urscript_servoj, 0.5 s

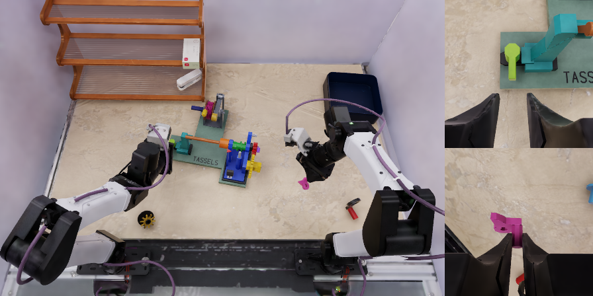R joints 2 81 57 -61 -23 -56, 230 -257 98, 6 38 -92, 86 -49 -14, 11. L joints -28 73 23 20 -13 -8, 312 180 73, 84 -18 -50, -21 -98 1, 32. Camera -154 12 966, 48 -1 -88, 0 -100 1
servoj([0.0357, 1.4113, 0.9968, -1.0569, -0.3942, -0.9703]) # right
rq_move(224) # right
servoj([-0.4822, 1.2689, 0.3929, 0.3427, -0.2350, -0.1371]) # left
rq_move(165) # left

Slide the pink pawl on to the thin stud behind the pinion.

servoj([-0.0759, 1.6473, 1.0951, -0.5821, -1.2002, -1.1599]) # right
rq_move(255) # right
rq_move(164) # left
